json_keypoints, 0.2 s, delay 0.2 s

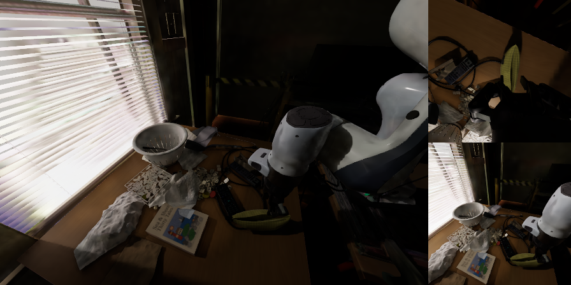R 359 207 127, -3 -3 -100, -31 95 -1, 50. Camera 476 481 596, 20 -74 -64, -97 -26 1
{"arm": {"points": [362.6, 210.1, 247.1, 369.4, 173.8, 127.7, 347.9, 240.4, 126.8]}}

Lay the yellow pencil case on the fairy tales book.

{"arm": {"points": [366.9, 221.3, 251.2, 377.3, 188.2, 131.2, 356.7, 254.9, 131.3]}}
